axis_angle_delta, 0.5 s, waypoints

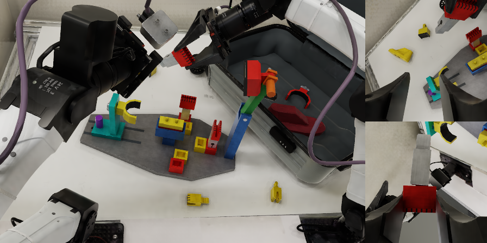R 298 85 272, -4 79 -62, -31 -60 -74, 40. L 234 198 297, 83 -44 -33, -55 -72 -42, 39. Camera -252 190 710, 63 -15 -76, -8 -99 13

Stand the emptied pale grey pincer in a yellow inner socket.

right position: 0.9 0.4 1.7; rotation: 0.80 0.58 -0.15 6.9; gripper: 0.0
left position: 1.4 -4.2 -2.5; rotation: 0.58 -0.82 -0.05 24.1; gripper: 4.0
